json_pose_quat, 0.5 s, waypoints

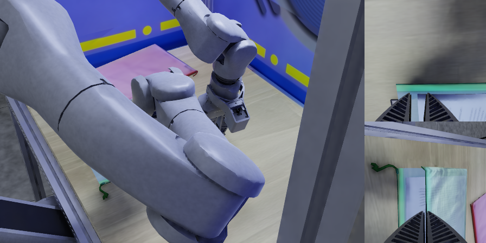R 239 32 90, 0 59 -81, 0 81 59, 2. L 478 45 25, 5 29 -95, -100 4 -4, 21. Camera -5 -750 788, 35 71 -61, 90 -44 0
{"right": {"position": [0.239, 0.032, 0.090], "rotation": [0.001, 0.002, -0.952, -0.308], "gripper": 0.002}, "left": {"position": [0.478, 0.045, 0.025], "rotation": [0.123, -0.688, 0.710, 0.088], "gripper": 0.021}}

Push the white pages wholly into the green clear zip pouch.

{"right": {"rotation": [0.001, 0.003, -0.951, -0.308], "gripper": 0.000}, "left": {"position": [0.480, 0.042, 0.028], "rotation": [0.124, -0.687, 0.711, 0.087], "gripper": 0.024}}
